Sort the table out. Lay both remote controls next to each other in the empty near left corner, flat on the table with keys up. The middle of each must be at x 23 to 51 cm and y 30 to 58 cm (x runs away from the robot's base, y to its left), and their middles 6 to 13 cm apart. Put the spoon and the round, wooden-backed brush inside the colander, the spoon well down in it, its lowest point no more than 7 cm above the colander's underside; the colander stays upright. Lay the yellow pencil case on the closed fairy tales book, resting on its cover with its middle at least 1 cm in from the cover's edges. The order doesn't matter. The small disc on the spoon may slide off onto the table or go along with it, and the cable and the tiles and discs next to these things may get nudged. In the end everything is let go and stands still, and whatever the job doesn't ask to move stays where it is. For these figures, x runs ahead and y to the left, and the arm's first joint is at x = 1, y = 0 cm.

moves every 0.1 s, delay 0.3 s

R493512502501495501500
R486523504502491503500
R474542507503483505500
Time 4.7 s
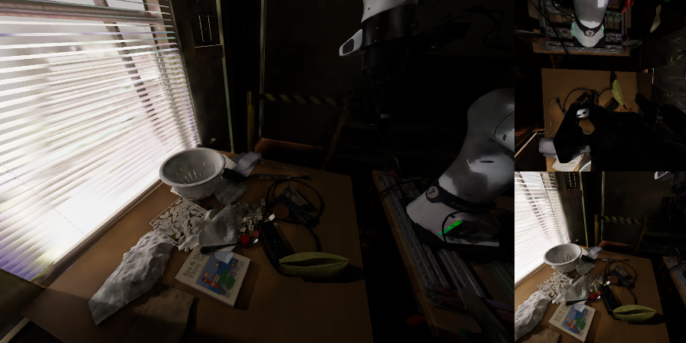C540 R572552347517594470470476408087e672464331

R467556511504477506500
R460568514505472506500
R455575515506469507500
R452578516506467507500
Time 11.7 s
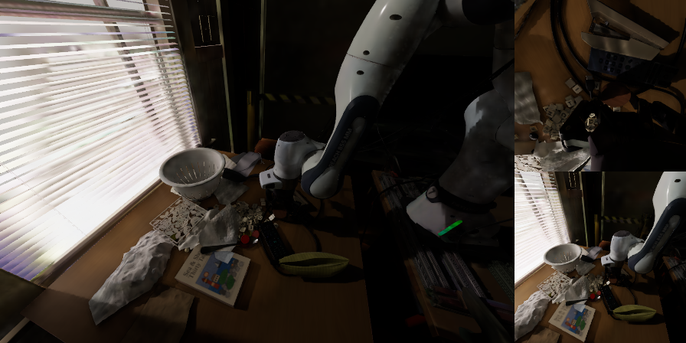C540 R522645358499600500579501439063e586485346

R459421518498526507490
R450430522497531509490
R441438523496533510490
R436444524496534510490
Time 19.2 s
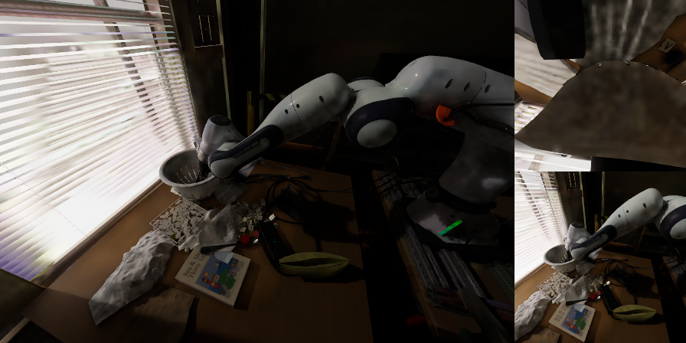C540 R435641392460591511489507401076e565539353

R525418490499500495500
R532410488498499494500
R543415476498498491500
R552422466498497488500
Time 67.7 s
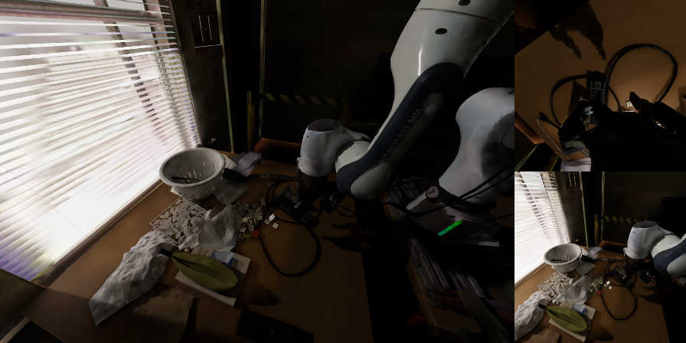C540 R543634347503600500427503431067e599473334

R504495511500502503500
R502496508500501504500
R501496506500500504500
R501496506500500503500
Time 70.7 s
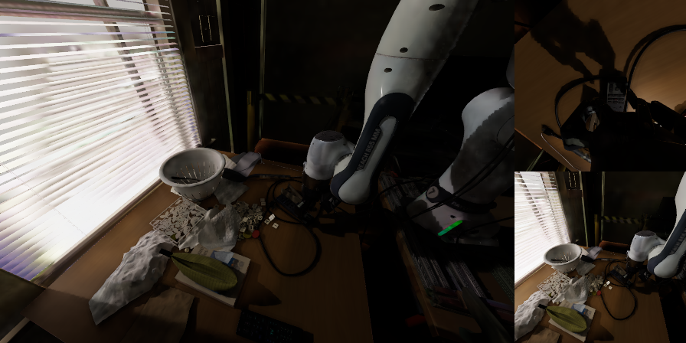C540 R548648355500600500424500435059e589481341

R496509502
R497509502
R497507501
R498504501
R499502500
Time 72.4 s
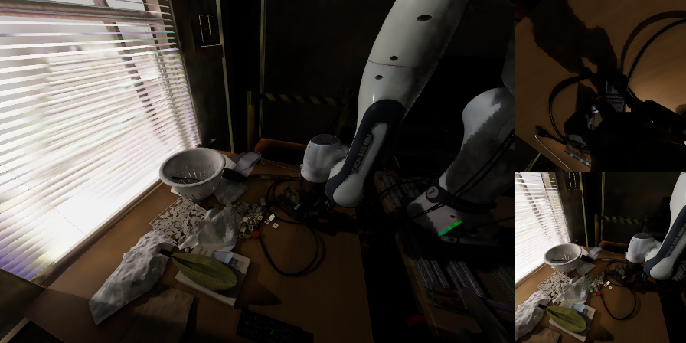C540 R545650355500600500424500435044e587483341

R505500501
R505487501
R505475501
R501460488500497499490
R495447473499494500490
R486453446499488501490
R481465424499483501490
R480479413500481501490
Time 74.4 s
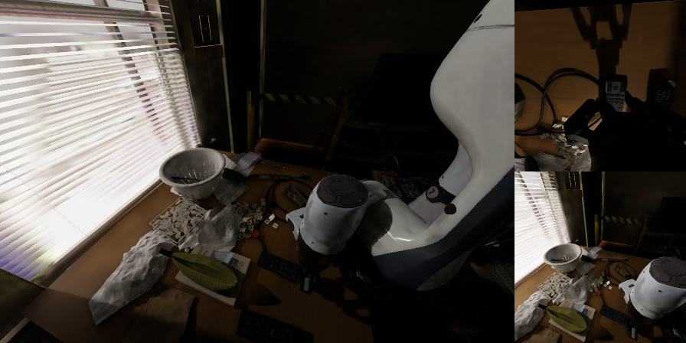C540 R531641291501600500468500405044e593483311

R489525482501496500490
R490520486500497501490
R489515487500497502490
R489507486499497503490
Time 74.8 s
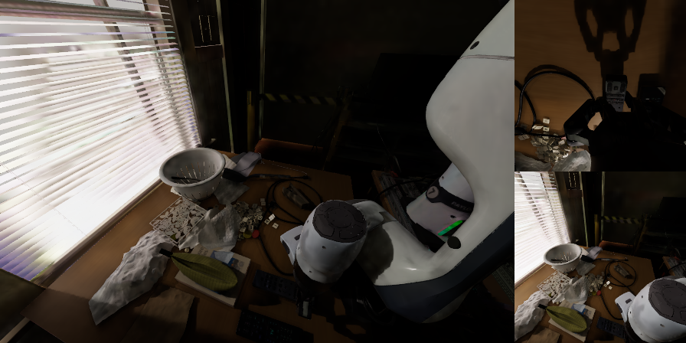C540 R530647286502600500472501404044e590487308

R489502486499498502490
R490500486499498502490
R491499487499498502490
R491498487499498502490
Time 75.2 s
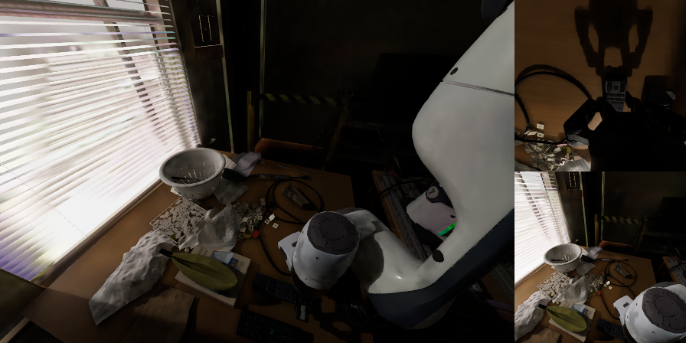C540 R530651286502600501472502404044e587491306

R492498487499498502490
R493498489
R495499493
R497499497
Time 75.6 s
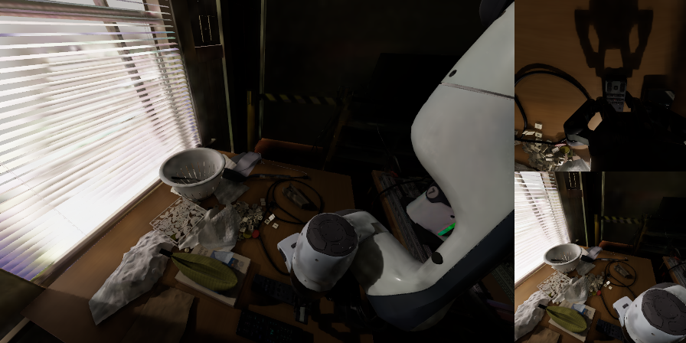C540 R529651284501600501473501404044e587491306

hold
hold
hold
R500500501500500500514
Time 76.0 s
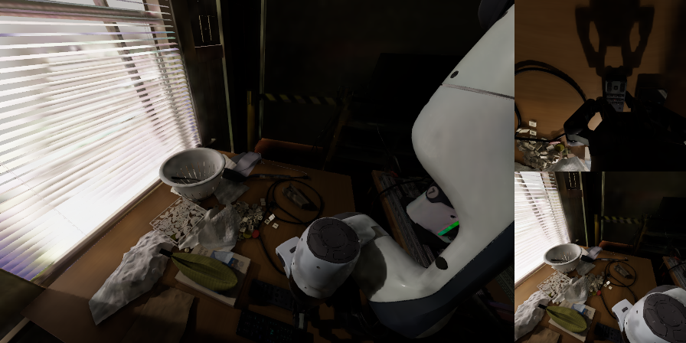C540 R527651282501600500474500403044e587492306

R501500501500500500513
R501500500500500500513
R501500500500500500507
hold
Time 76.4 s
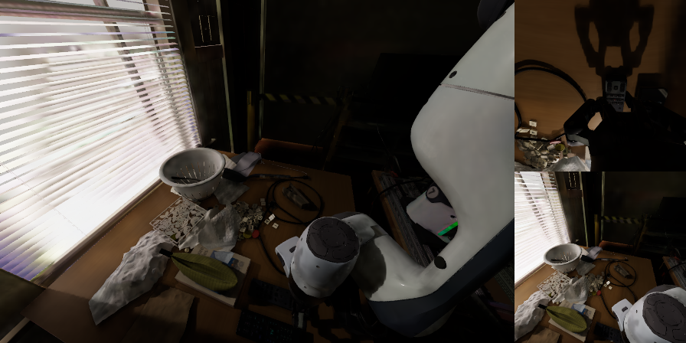C540 R527651283500600500474500404049e587492306

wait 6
R501488501
R501475501
R502456505
R504439510
R508432525
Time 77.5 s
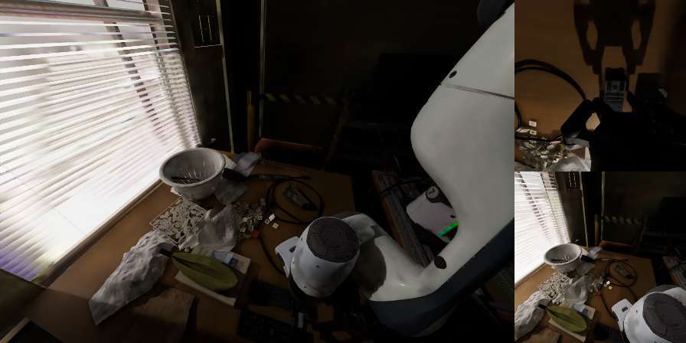C540 R527650282500600500474500404057e588490307

R511431537
R514440544
R516448545501499498500
R516458540501498497500
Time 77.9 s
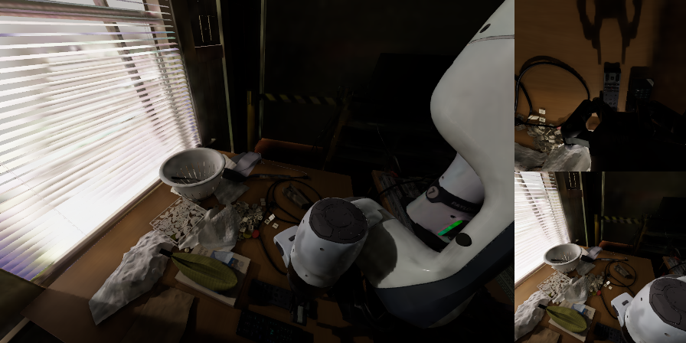C540 R524636285498600500473499404057e594482311

R515465534501497497500
R514472525500497498500
R512476520500497498500
R511483513500497498500
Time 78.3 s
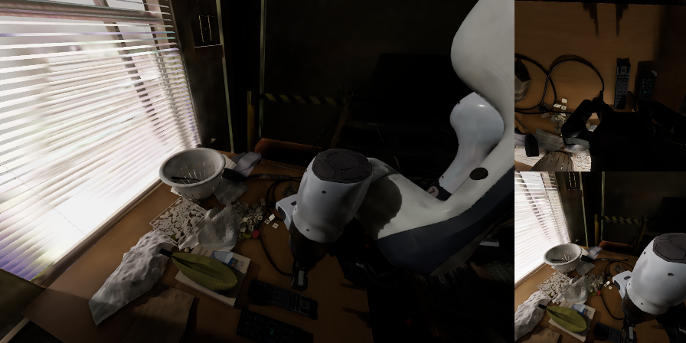C540 R526624297499600500471500404057e602474318

R510487509500497498500
R509490506500497498500
R509492505500497498500
R508492505500497498500
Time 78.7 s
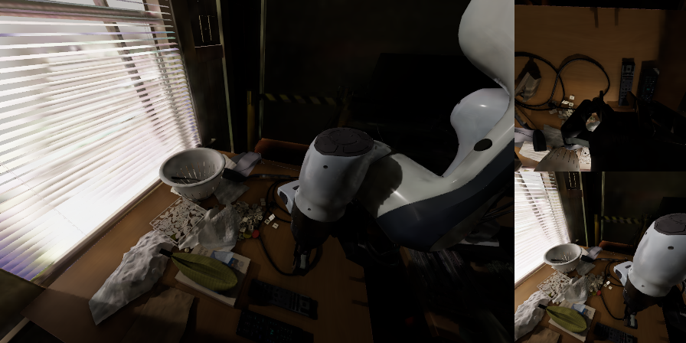C540 R526620301498600500472500404057e605471321

R507492504500497498500
R506492504
R504494502
R503497500
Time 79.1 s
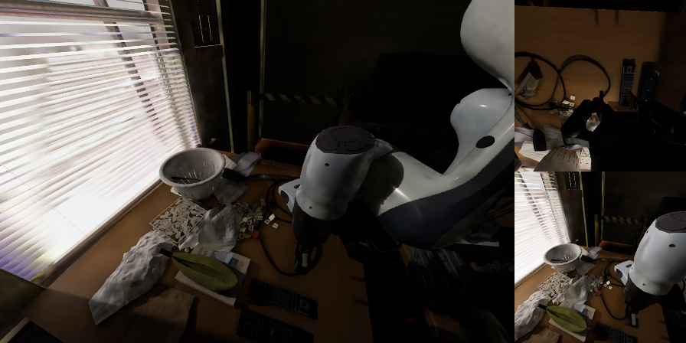C540 R528619301499600500473500404057e606470322

hold
R501501498
R500502498
R499502498
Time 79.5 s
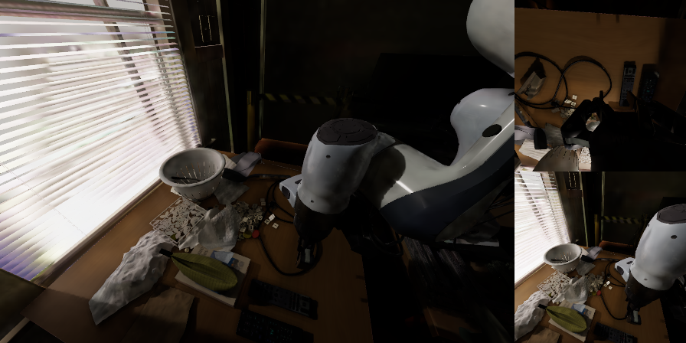C540 R529617302500600500474500403057e608469322

R499502498
R498502499
R498502499
R498502500
R498502499
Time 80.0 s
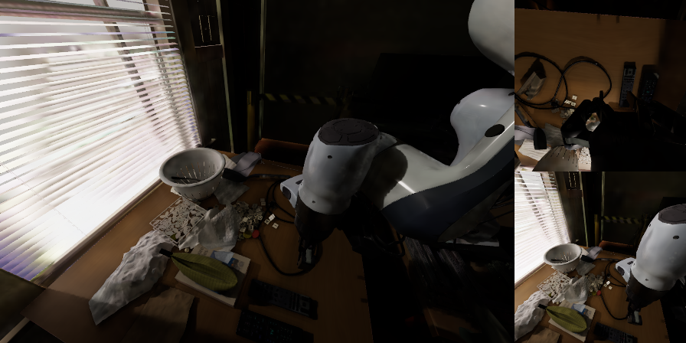C540 R529618302500600500475500403057e608469322

R498502499
R498502499
R498502499
R498502499
R498501499
R498501499
R497500499
R497500499
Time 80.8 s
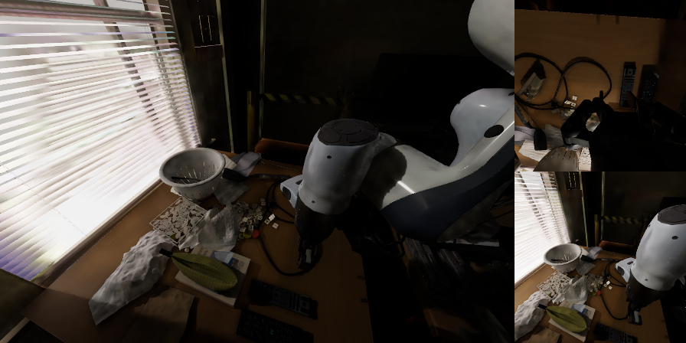C540 R529618302501600500474500403057e608469322

R498500500
hold
hold
hold
hold
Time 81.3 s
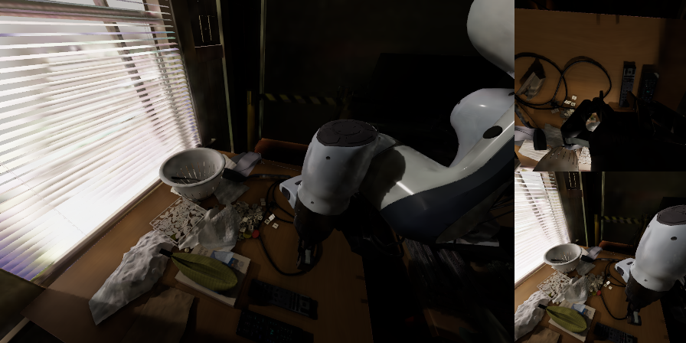C540 R529618302500600500474500403057e608469322

hold
hold
hold
hold
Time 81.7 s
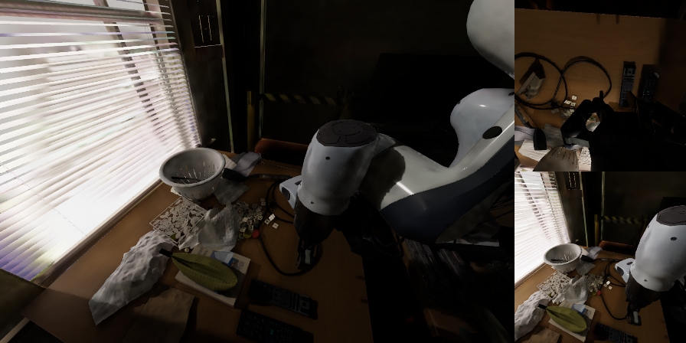C540 R529618302500600500474500403057e608470322

hold
hold
hold
hold
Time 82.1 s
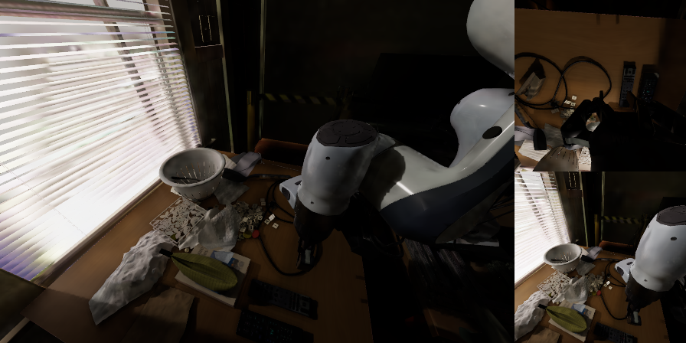C540 R529618302500600500474500403057e608470322

hold
hold
hold
hold
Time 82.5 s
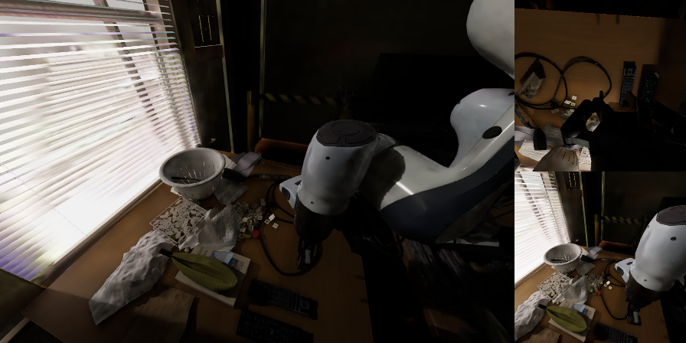C540 R529618302500600500474500403057e608470322

done
